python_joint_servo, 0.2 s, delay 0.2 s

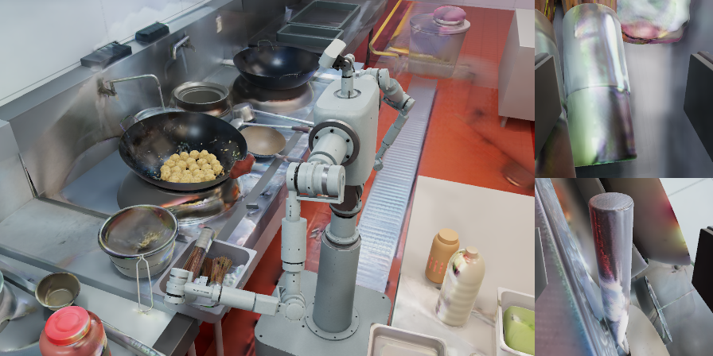R joints 84 -35 -146 -66 -143 76 121, 232 -507 116, 82 56 9, 17 -39 91, 71. L joints -86 -66 64 -103 -74 110 84, 309 487 134, 3 -73 -69, -99 -13 9, 59. Camera -288 1453 1381, 31 -77 -56, -93 -37 0
right.servo_j([1.467, -0.604, -2.543, -1.145, -2.498, 1.334, 2.117])
right.gripper.move(0.071)
left.servo_j([-1.502, -1.157, 1.124, -1.794, -1.296, 1.912, 1.459])
left.gripper.move(0.059)

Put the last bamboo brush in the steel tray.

right.gripper.move(0.070)
left.servo_j([-1.534, -1.076, 1.007, -1.852, -1.417, 2.043, 1.355])
left.gripper.move(0.058)
